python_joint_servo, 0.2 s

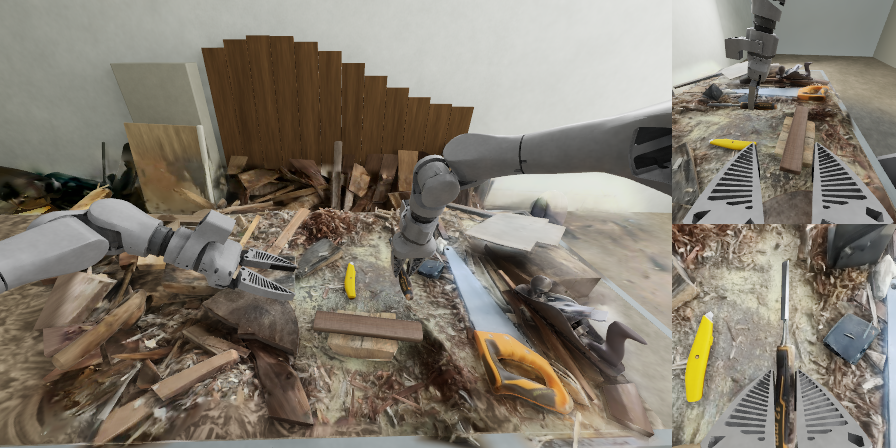R joints 28 -39 -117 -86 149 -35 -49, 454 -164 64, 26 1 -97, 4 -100 1, 26. L joints 48 76 34 -102 -49 4 -65, 311 127 177, 8 -87 -49, -100 -9 0, 73. Base. Camera -114 23 605, 83 0 -55, 0 -100 0
right.servo_j([0.481, -0.684, -2.043, -1.505, 2.609, -0.614, -0.860])
right.gripper.move(0.026)
left.servo_j([0.838, 1.326, 0.589, -1.776, -0.847, 0.077, -1.126])
left.gripper.move(0.073)
base.move(0.000, 0.000, 0.000)

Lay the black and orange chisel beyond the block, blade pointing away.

right.servo_j([0.440, -0.570, -2.021, -1.401, 2.687, -0.546, -0.916])
right.gripper.move(0.000)
left.gripper.move(0.074)
base.move(0.000, 0.000, 0.001)
